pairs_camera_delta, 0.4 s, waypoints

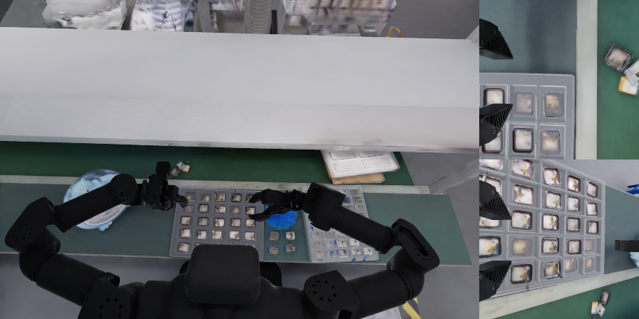R 52 202 1060, -64 31 71, 2 -91 41, 55. L -269 187 1076, -1 41 91, 100 3 0, 60. Camera 1157, 1 -41 -91

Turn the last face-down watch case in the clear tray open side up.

R: position x=+24 y=-11 z=+5 rotation rx=-0.2 ry=+0.3 rz=+0.4 grip=+1 | L: position x=+0 y=+0 z=+1
